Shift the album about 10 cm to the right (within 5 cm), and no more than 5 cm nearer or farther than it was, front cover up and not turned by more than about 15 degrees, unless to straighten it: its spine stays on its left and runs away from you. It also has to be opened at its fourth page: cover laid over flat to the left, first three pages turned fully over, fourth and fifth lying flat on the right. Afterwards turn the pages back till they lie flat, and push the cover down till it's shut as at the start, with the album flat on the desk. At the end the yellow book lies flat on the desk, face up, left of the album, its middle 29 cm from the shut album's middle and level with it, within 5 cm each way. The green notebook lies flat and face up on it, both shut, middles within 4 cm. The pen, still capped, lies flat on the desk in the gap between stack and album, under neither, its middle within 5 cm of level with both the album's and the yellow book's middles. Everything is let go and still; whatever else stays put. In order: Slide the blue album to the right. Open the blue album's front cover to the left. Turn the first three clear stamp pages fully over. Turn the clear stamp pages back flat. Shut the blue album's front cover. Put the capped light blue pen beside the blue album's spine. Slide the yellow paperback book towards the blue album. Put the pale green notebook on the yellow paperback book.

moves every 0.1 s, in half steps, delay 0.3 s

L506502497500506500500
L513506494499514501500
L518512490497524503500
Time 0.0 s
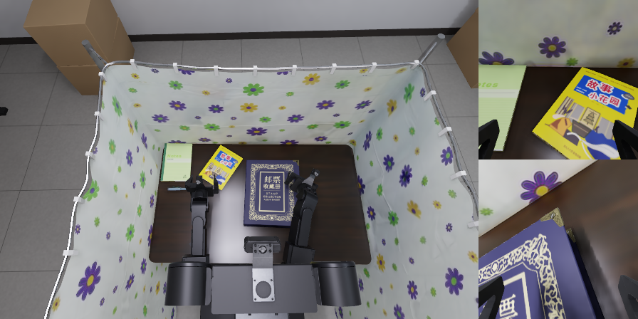C566 R561797359496563577586541471099e556793249 L450792358498535594600501501099e442791238

L525516486497532503500
L538528479494542505500
L544540474490550507500
L545546473490554507500
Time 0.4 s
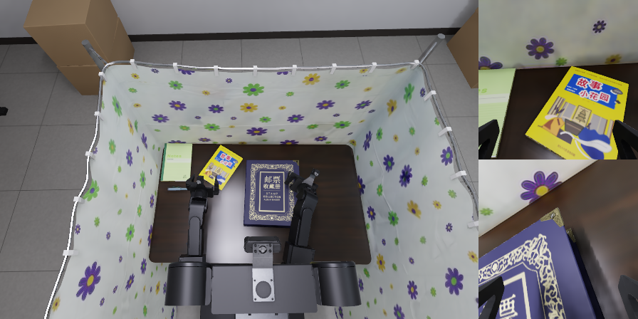C566 R561797359496563577586541471099e556793249 L453792358510535593599502489099e436790238

L542542475491556508500
L545538478491558508500
L543530485493556507500
L543532485493556507500
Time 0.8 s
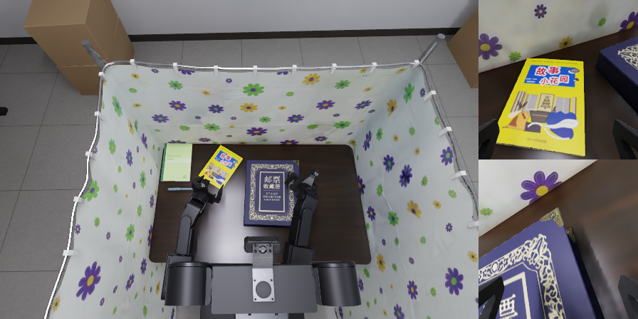C566 R561797359496563577586541471099e556793249 L463798352542540582588505453099e422785240

L545536484490556507500
L543536485490556507500
L542534487493556507500
L539534486493552507500
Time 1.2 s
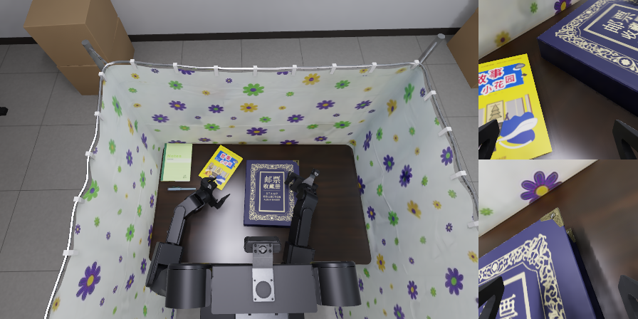C566 R561797359496563577586541471099e556793249 L474803347570546555560506420099e410778251

L536534486491550508500
L530530489491540505500
L530522494493532504500
L529516493494524503500
